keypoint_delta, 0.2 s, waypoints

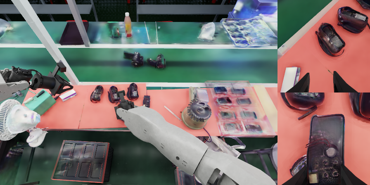R -81 717 328, -15 91 40, 95 2 31, 40. L -358 579 405, 43 81 41, 69 0 -72, 31. Camera 766, 0 85 53, 100 0 0

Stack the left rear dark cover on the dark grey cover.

R515491497505499496472497500 L502498501503502496497502502
